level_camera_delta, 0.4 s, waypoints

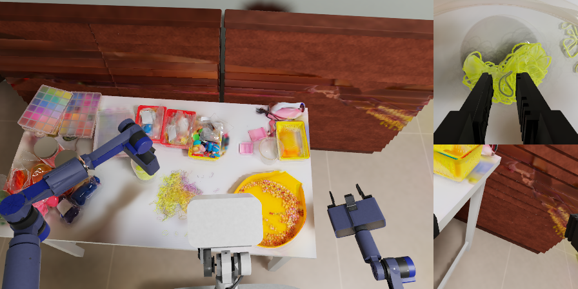R 422 1117 373, -4 38 92, 93 -31 17, 82. L -265 1160 486, -1 100 -1, 73 0 -68, 15. Camera 1216, 0 90 44, 100 0 0

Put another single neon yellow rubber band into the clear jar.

R500500500500500500500 L500478500500500500510
